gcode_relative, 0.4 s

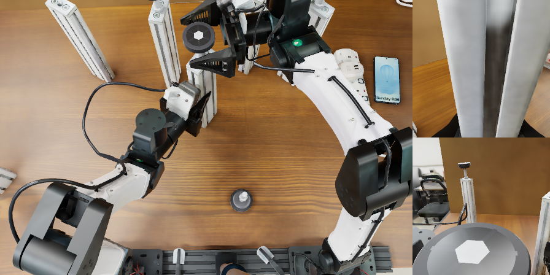R 392 61 363, -18 98 -1, 98 18 -7, 94. L 379 47 174, 79 -58 -19, -59 -81 2, 30. Camera 28 32 911, 31 1 -95, -2 -100 -2

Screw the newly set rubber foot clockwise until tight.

T1 G91 G1 X0.2 Y0.3 Z0.0 A0.2 B-0.5 C-0.1 S93.7
T2 G91 G1 X0.0 Y0.0 Z0.0 A0.0 B0.0 C0.0 S13.6
